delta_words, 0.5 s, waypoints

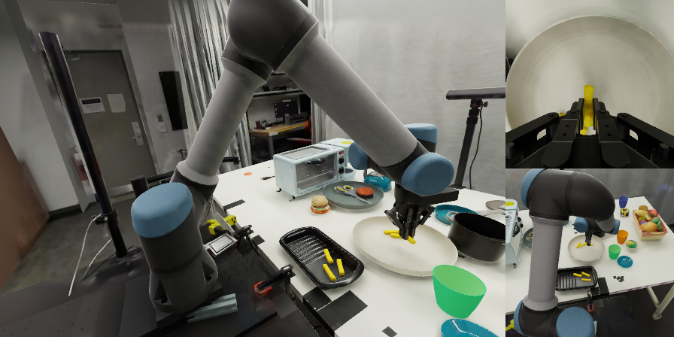R 389 409 502, 0 100 0, -100 0 -9, 10. Camera 478, -4 30 95, 99 14 0

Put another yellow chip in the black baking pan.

R left 170 away 54 ccw 18 close 10
